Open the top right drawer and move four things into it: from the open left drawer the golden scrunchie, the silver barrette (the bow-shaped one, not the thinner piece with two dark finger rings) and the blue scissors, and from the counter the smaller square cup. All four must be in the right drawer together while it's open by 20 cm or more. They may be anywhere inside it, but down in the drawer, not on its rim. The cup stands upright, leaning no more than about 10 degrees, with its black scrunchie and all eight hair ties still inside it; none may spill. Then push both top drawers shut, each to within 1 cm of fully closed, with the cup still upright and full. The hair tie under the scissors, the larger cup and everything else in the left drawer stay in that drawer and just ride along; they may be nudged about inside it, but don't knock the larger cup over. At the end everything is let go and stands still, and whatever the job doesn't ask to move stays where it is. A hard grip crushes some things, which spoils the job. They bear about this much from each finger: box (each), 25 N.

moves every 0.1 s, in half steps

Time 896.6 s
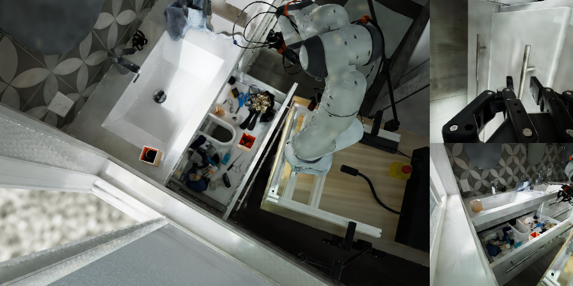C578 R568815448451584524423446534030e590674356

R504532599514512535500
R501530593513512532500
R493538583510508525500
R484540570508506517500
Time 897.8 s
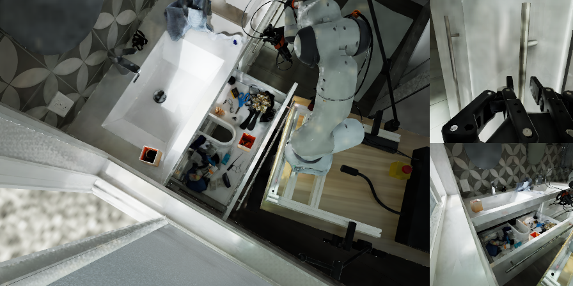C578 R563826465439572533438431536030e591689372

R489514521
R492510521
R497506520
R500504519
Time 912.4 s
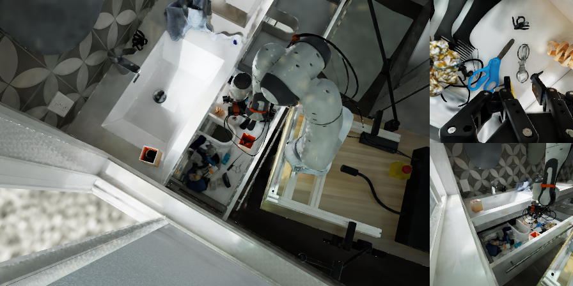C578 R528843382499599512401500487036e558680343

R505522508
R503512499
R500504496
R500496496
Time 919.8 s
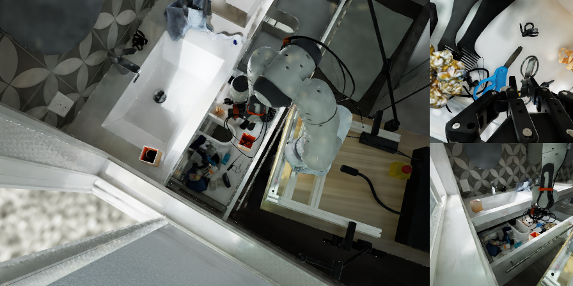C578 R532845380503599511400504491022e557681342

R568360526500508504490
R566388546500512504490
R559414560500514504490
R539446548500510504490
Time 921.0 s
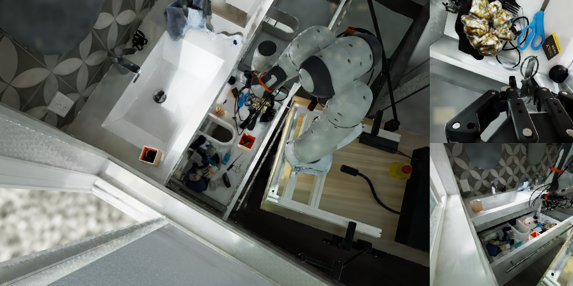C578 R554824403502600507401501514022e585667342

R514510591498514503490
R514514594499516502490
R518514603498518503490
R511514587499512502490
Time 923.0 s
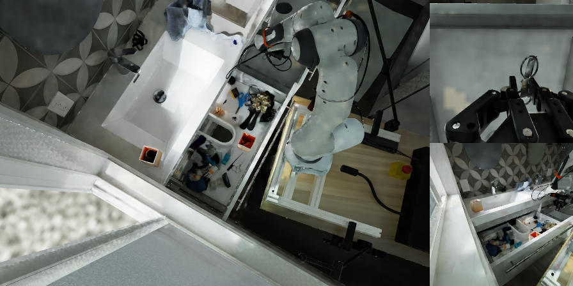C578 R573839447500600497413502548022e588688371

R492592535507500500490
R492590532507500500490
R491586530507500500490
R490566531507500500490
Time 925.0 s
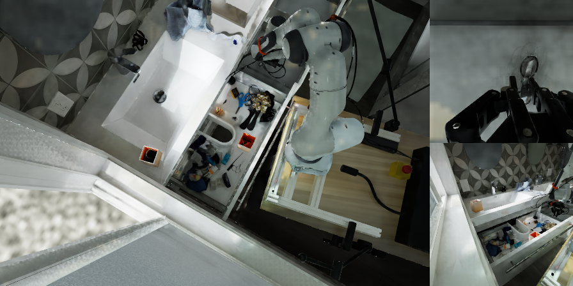C578 R572861449499600499413500549021e585704381

R499508509
R501502506
R503498502
R503496499
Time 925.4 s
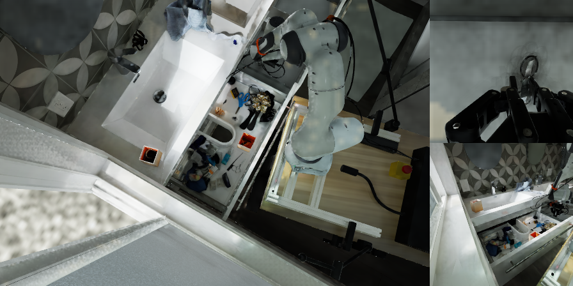C578 R572862450500600500412500548021e584706381

R504496498
R502496497
R500496496
R500496496
R500496496
R500496496
R500496496
R500496496
R500496496
R500496496
R500496496
R500496496
R500496496
R500496496
R500498496
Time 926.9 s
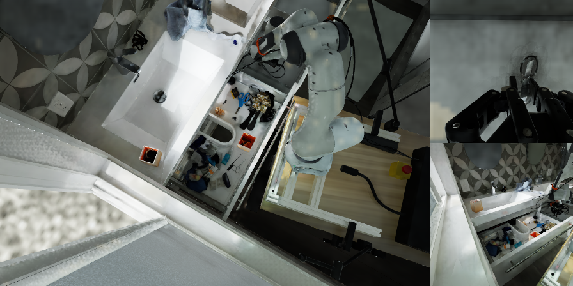C578 R572861450500600500412500548021e584706381

R500498496
hold
hold
hold
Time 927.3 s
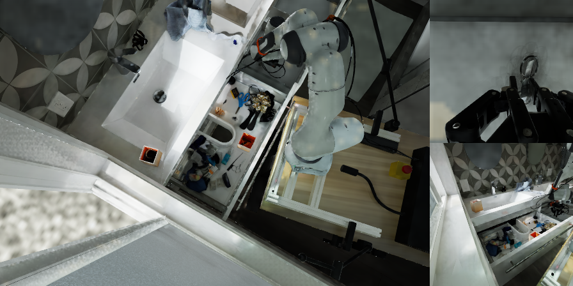C578 R572861450500600499412501548021e584705381

hold
R499500502500502500523
R499500502500502500523
R499500502500502500523
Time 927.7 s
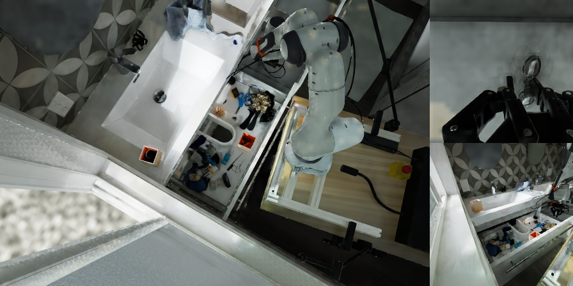C578 R572861450500600499412501548034e584705381

R499500502500502500514
R499500502500502500505
hold
hold
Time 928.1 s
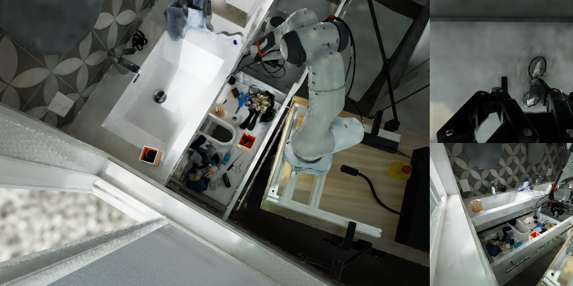C578 R572861450500600500413500549043e584705381

hold
hold
hold
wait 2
R500468500
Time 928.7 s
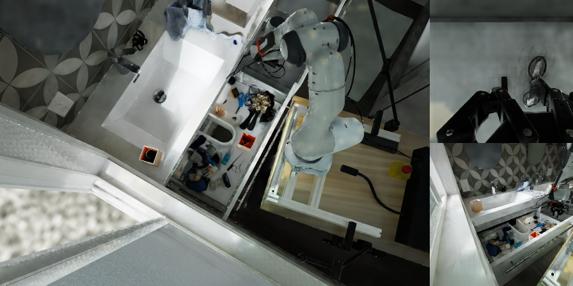C578 R572861450500600500413500549043e584704380

R500434500
R509390494500498500540
R520360484500498500540
R531346462500498500540
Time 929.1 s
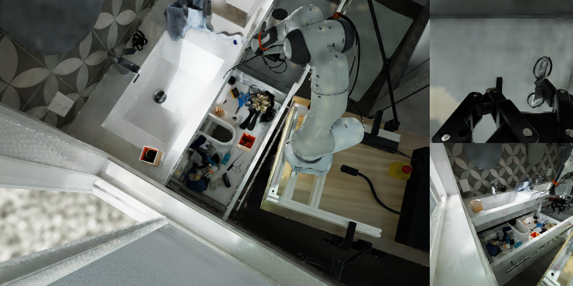C578 R572848452500600500413500550060e585696376

R537342445499498497532
R528378418499496497523
R515414401498494496514
R503444389498494496505
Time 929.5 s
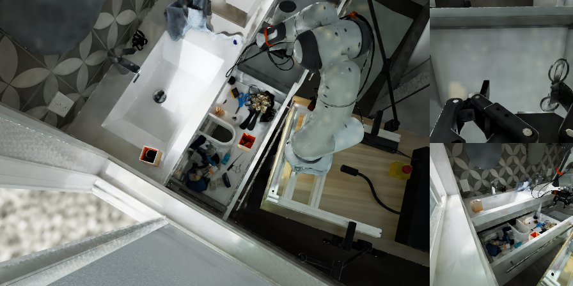C578 R575830443500600499413500550088e588681364

R502470414498494496500
R497482418500494496500
R496490420502496497500
R491494412503496495500
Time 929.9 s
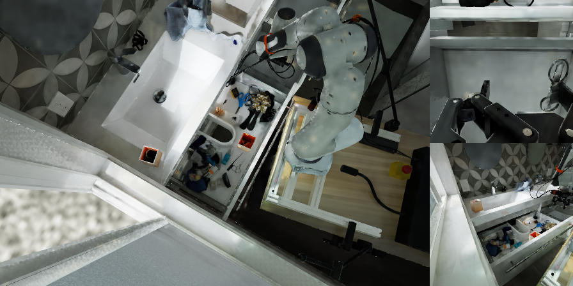C578 R573827432501600496413502549088e587676357

R493494432505496496500
R492492429505496496500
R492488426506496494500
R490488418506496494500
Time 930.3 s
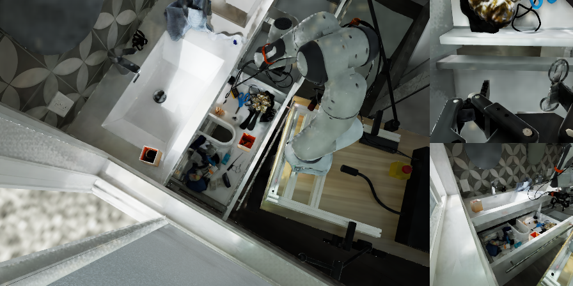C578 R570827418503600495412505548088e586672351

R493488436507496497500
R490488433507496497500
R490488430507496497500
R489488420505496496500
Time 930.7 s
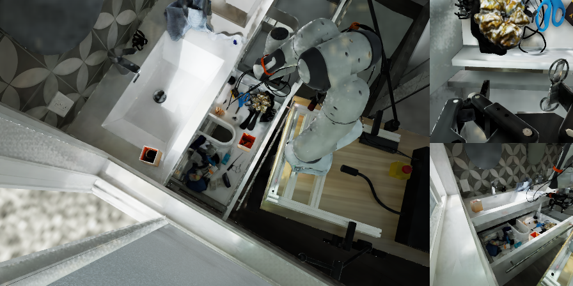C578 R568827406505600494412507547088e585669346

R490488437506496499500
R488488436506496499500
R487488433506496499500
R485490422507496497500
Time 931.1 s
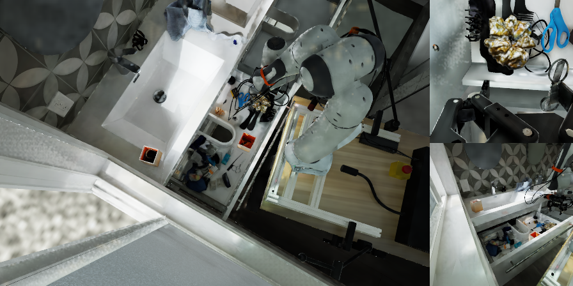C578 R566827395506600493412509546088e585666340

R486490439506496499500
R487508442
R489522450502498504500
R489532453501498503500
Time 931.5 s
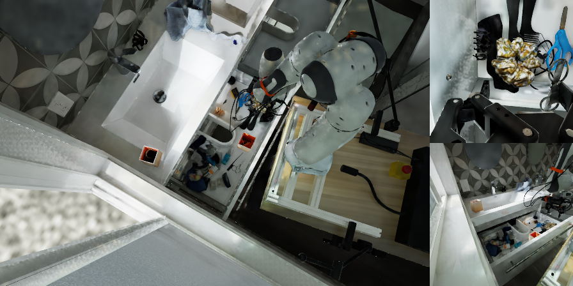C578 R564828384507599493412510546088e585665337

R488536459
R488528478
R489532491501498503500
R489534503500500504500
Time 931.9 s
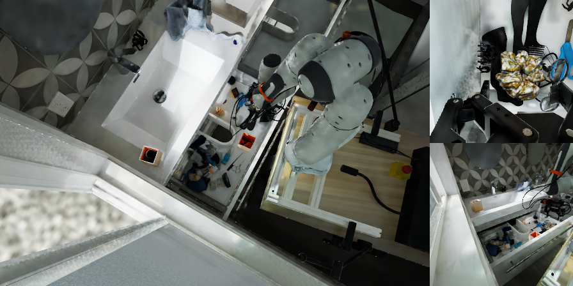C578 R564831379507599491411510545088e583666338

R491538506
R494538513
R497536517500496504500
R494534520500496504500
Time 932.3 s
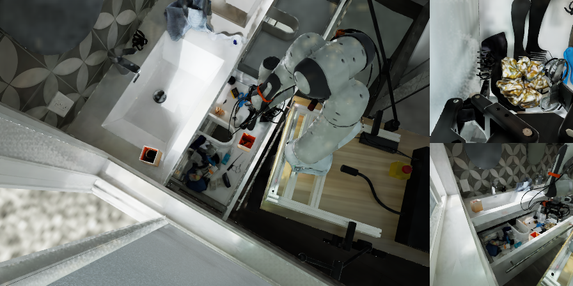C578 R563835377506599490412511547088e581668342

R493532522500496504500
R492532524500496504500
R493526522501496506500
R492522521502496504500
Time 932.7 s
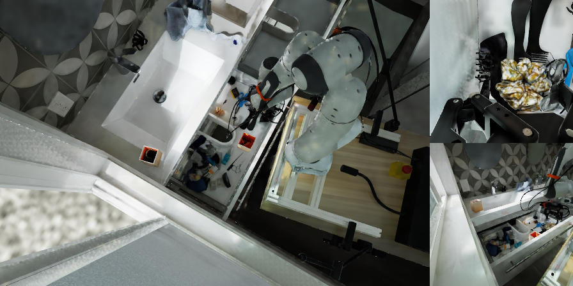C578 R563838377506599488412511547088e580670345

R492516521502496504500
R492512521502494504500
R492510521502494504500
R492510521502496504500
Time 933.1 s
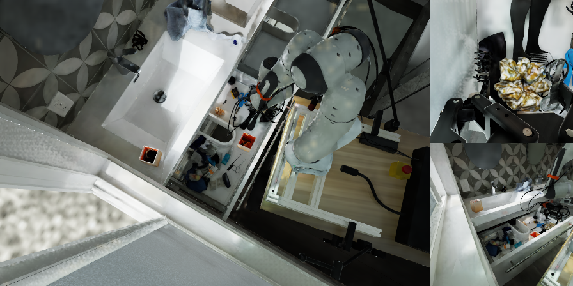C578 R563839378505599489412510546088e580671346

R496510518
R497510512
R499506506
hold
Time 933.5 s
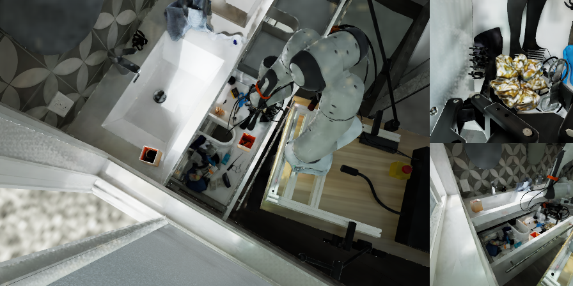C578 R563840380504599489411509545088e580672348

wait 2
R501496498
R501496498
R501496498
R501496498
R501496498
R501496498
R501496498
R501496498
R501496498
R501496498
R501496498
R501498498
R502498497
R502498497
R502498497
hold
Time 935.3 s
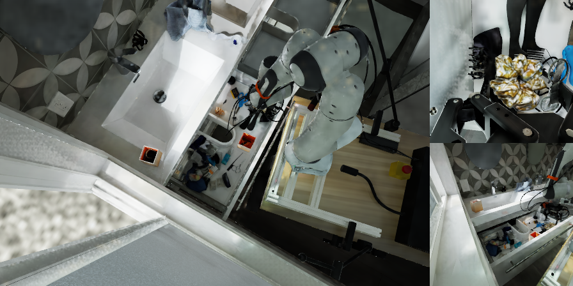C578 R562840380504599489411509545088e580672348

hold
hold
hold
R500490500500500500460
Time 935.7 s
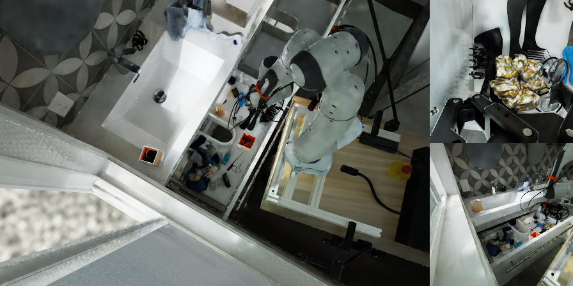C578 R563840380504599489411509545086e580671348

R500478500500500500460
R500464500500500500460
R500454500500500500460
R501426510498500499460
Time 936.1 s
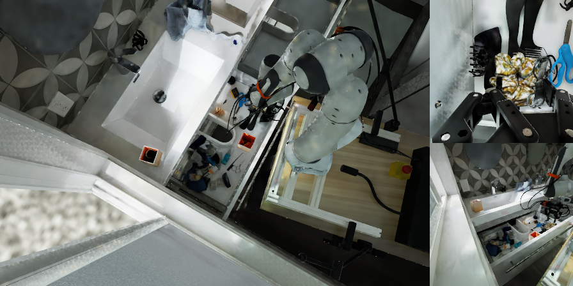C578 R562836381504599490411508545051e582669344

R501404517498500499466
R507414545500500500476
R514434568501500503485
R520458585501498503495
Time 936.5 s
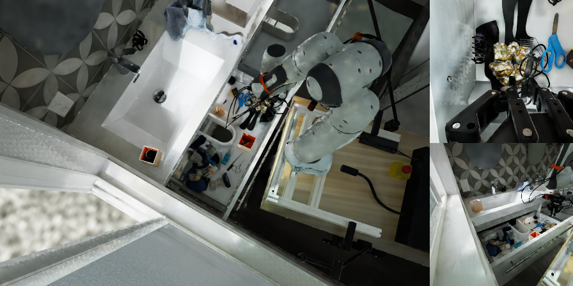C578 R563825385503599490412507546022e588664335

R519482568
R519498575496498502500
R519506583
R520512597493500503500
